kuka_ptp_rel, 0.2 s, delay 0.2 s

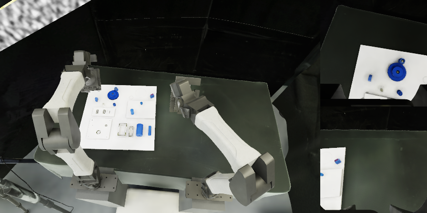R joints 32 79 68 -42 22 26, 307 -109 182, 68 -1 -73, -2 -100 0, 61. L joints 8 98 82 -43 -4 -3, 392 316 141, 50 15 -85, 23 -97 -4, 40. Camera -118 -25 899, 51 2 -86, 7 -100 3

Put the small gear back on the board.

R: PTP_REL {A1 -9.04, A2 -0.92, A3 1.46, A4 0.27, A5 -6.13, A6 -6.45}
R: GRIP(71.7)
L: PTP_REL {A1 -2.16, A2 7.12, A3 7.11, A4 -2.00, A5 1.35, A6 1.58}
L: GRIP(28.5)
